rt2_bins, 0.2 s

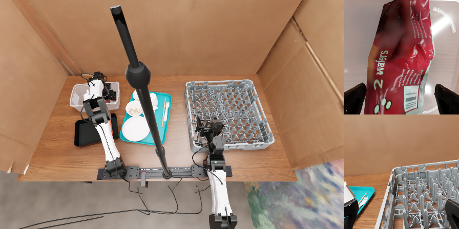R 248 -241 208, 100 7 -3, 7 -99 -15, 92. L 507 401 35, 13 4 -99, 7 -100 -3, 78. Camera -158 -20 1018, 48 -3 -88, -3 -100 1

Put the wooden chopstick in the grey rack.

0 128 128 128 128 128 128 2 128 128 128 128 128 128 41
